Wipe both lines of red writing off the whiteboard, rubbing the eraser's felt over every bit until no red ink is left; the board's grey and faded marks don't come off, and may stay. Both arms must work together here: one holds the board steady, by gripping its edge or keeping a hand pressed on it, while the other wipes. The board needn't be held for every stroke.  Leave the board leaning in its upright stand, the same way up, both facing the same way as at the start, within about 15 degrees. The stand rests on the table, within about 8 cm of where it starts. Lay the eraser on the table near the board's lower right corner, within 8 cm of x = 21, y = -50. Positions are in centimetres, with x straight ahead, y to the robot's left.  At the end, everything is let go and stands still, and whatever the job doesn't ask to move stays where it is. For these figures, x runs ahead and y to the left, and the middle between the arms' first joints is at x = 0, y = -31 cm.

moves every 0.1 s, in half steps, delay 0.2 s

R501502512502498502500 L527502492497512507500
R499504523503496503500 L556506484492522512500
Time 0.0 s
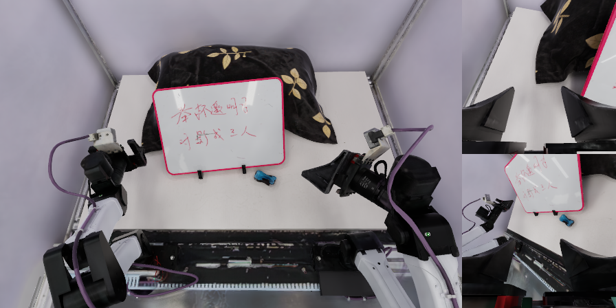C560 R545642324439531573567569527085 L409677364492528596599489511085

R499508543505490505500 L598510472487542523491
R494506557510484506500 L625512462485556532491
R491502572516478509500 L632522458480562537489
R489498578525474509500 L627532455475564542495
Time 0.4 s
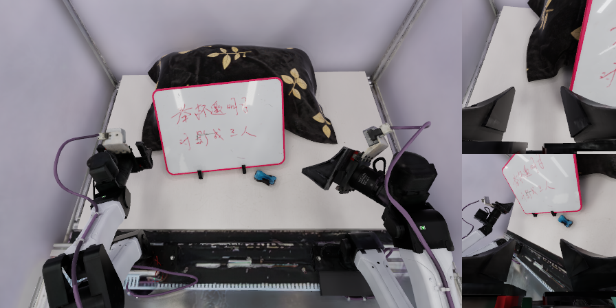C560 R546644328440532573567571524085 L419677362503530595600494498080

R488492583529472510494 L620536459473564545493
R488486585533470509494 L611522465475564546500
R488482587535470511493 L607506476481564545494
R488482587537470510500 L604504479481564545500
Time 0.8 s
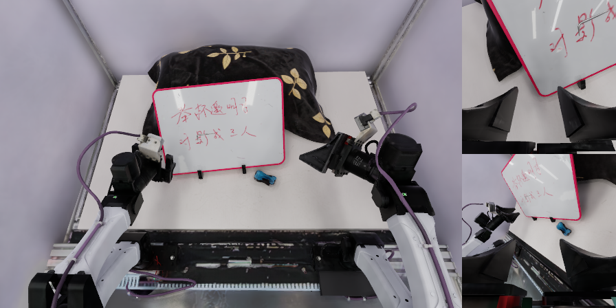C560 R546649340433529569561574529082 L441682355530544585592509463070

R490484584537472510500 L602508479481566545495
R491484582537472510500 L600508480483566545500
R493478579538474512500 L600508482483568543500
R494474583538474512500 L601508484483568543500
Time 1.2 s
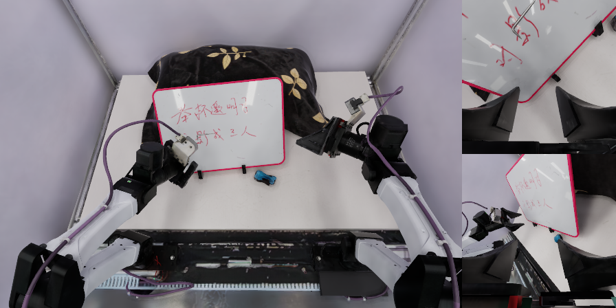C560 R545653355425521562553575539078 L459684351546560565570520432064

R494466585538474512494 L603506485482570541500
R495458589539474512494 L605506483482570541500
R497458587538474512493 L606508481482572539495
R496464585535474511500 L607510476480572539495
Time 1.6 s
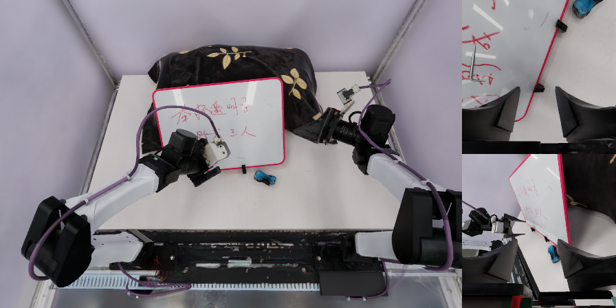C560 R544657368418512556544575549074 L476686349551575541538523410063

R498470582531474512500 L609514476478574540495
R499472580531476512500 L611514473476574540500
R499474570527476510500 L614514471474576541500
R499476562525478509500 L613514467470574541500
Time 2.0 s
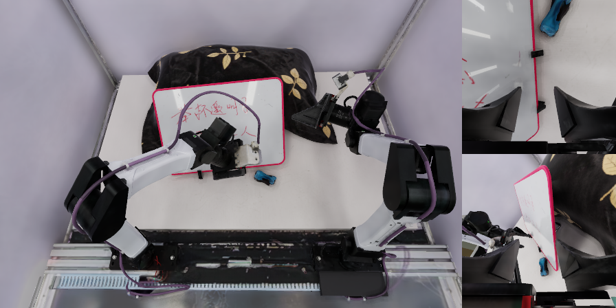C560 R543658383412502548534572560069 L494688349545587518501520402058

R498474548522482507495 L595512467471566537500
R500474539520484506495 L574512463473556535500
R500476520515490503500 L523508458477538526500
R500476508511492502500 L495500460482524518500
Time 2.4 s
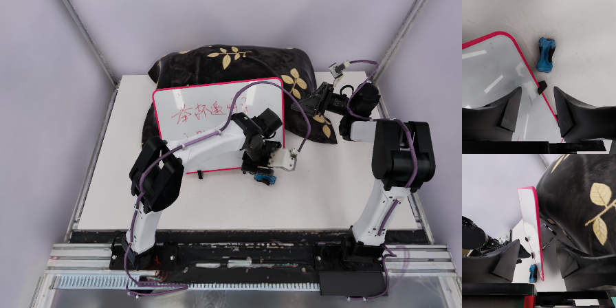C560 R543659394409494540525568569066 L516690351532595499466510406057

R500476500508496500500 L477496462484514512500
R500478502506496501500 L486492472487508507500
R501482504 L495490479490506502500
R501482504 L498490482492504500500
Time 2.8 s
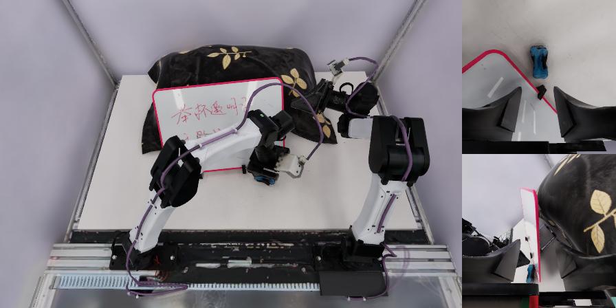C560 R543658395407492536522566572065 L518692348523597490455502410057

R501488504 L500492484492504500500
R500496502 L501496487494502499500
L503496493
L503500495
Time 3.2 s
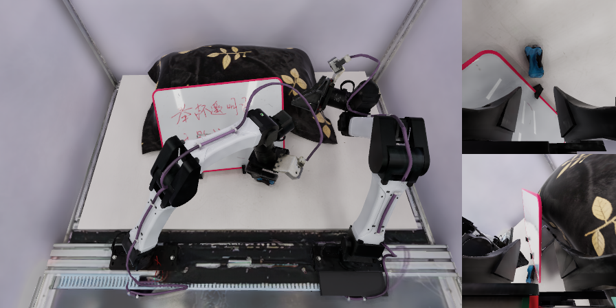C560 R543656395407491535521564574065 L517690346522597487454498411057

hold
hold
hold
hold
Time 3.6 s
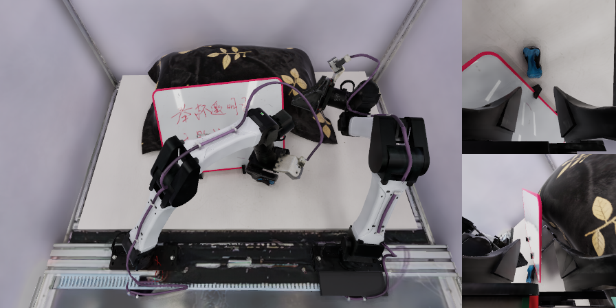C560 R543656395407491535521565574065 L517690345522596485453497412057

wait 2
R486498509 L510520506502496500492
R471496517 L519538510502494500492
R452494525500500500486 L525560511502492500491
R439496528498500500486 L529574510502492500500
R434500525498500500476 L525570509502492500500
R442504523498502500485 L519564504502494500500
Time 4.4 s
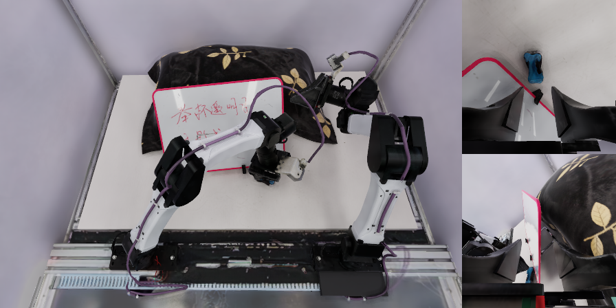C560 R540654397406490534520564574056 L519695346522596485454497411047

R465506518498504500490 L509546502502494500500
R481506515 L503530503
R490504510 L501516504
R492502508 L499512504
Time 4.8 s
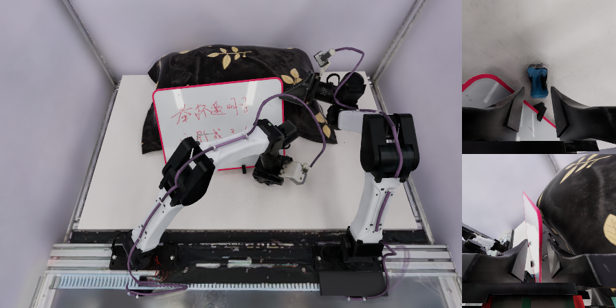C560 R533654400406490533519565573037 L522703346522596485455497411046

R491502506 L497512503
R491502506 L497512503
R491502504 L494510501
R492502502 L497506503
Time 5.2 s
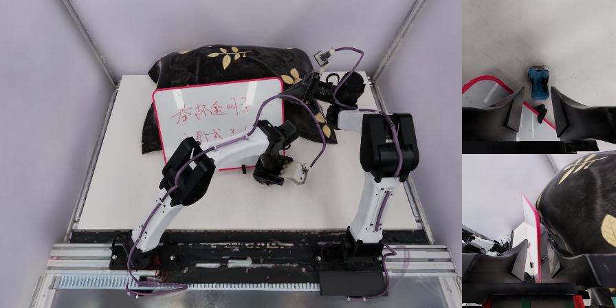C560 R533654400406490534520565573037 L523703346523596486456498410046

R496500501 L497504503
L497500503
L497500503
L497500503
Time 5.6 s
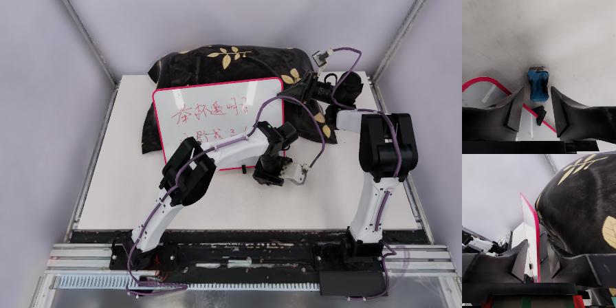C560 R531654401407490534520565573037 L522704346523596486457497410046

hold
hold
hold
R502500498500500500494 L500498500500500500494
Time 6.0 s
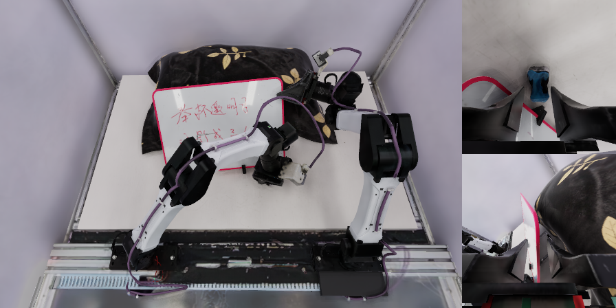C560 R531654401407490534520565573037 L522704346523596487457498410046

R502500498500500500494 L500498500500500500494
R502500498500500500488 L500498500500500500488
R502500498500500500488 L500498500500500500488
R502500498500500500488 L500498500500500500488
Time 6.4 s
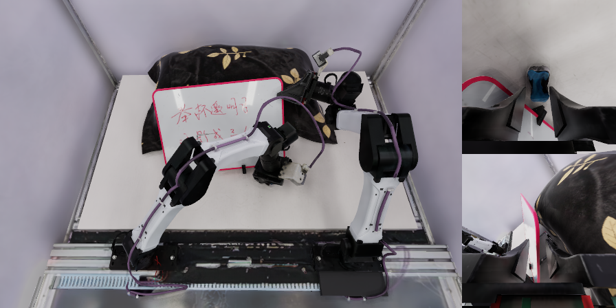C560 R531654401407490534520565573030 L522704346523596487457498410040

R502500498500500500488 L500498500500500500488
R502500498500500500490 L500498500500500500488
R500500498500500500491 L500498500500500500488
R502500498500500500494 L500498500500500500494
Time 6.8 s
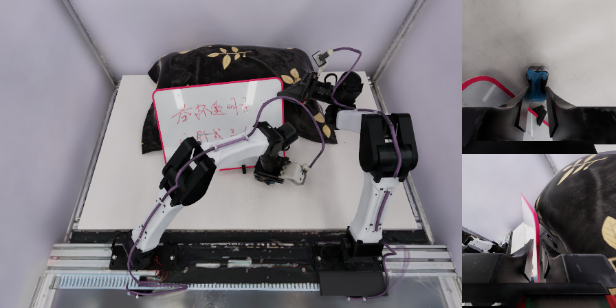C560 R531654401407490534520565573013 L522704346523597487457498410027

R502500498500500500495 L500498500500500500494
R500500498500500500495 L500498500500500500494
R500500500500500498495 L500498500500500500504
R500500500502500498504 L499470494
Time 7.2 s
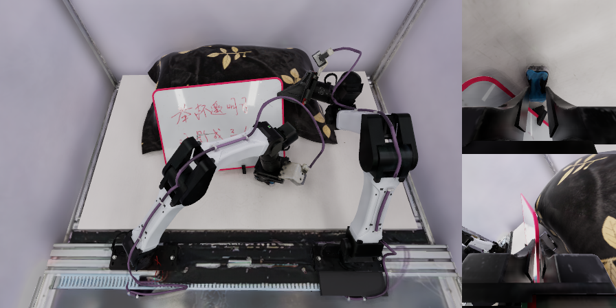C560 R531654401407490534520565573009 L522704346523597487457498410027

R500500500 L498442490
L476404493506480490500
L457372501514464480500
L431370513520444471500
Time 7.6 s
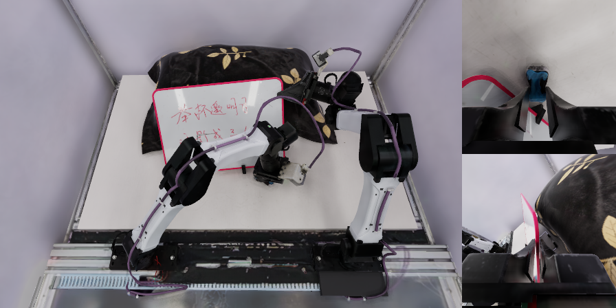C560 R531654401407490534520566573009 L521703346521597486458496409027

L426378535528432461500
L423406558532422458500
L423432568532420458500
L427440567532420458500
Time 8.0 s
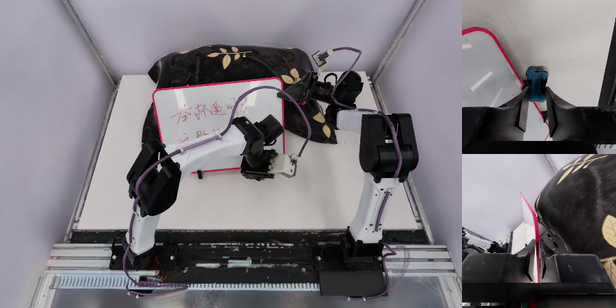C560 R532655401407491535521566573009 L510688343531595498479505402027

L431436567533420456500
L429426569535420453500
L428420571537418453500
L426422572537418453500
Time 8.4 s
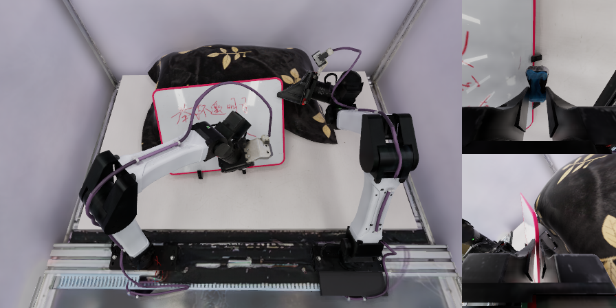C560 R532655401407491535521566573009 L495682349539589522518516403027

L421424569537418455500
L419428567538420457500
L414426566538420457500
L410424567538418457500
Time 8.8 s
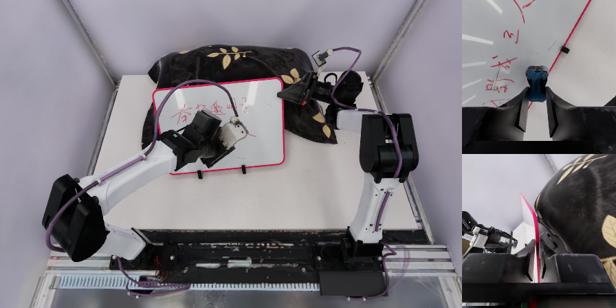C560 R532655401407491535521565573009 L480674356539576552560522423027

L408422567538418457500
L406422564538418457500
L403424562538418457500
L399426561538416459500
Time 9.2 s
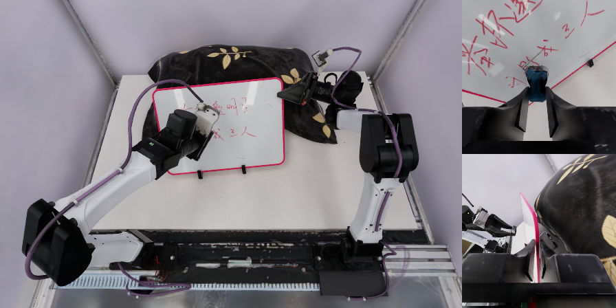C560 R532655401407491534521565573009 L466667363526563573587518454027

L395428562538416459500
L404452576533432466500
L415478588531446473500
L445496584525466482500
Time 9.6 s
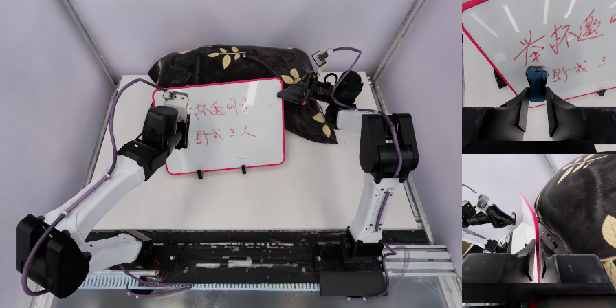C560 R532655401407491534521565573009 L454661370507553584599508487027

L473512574518482490500
L492500549517492492500
L495484534517494494500
L495476524517496494500
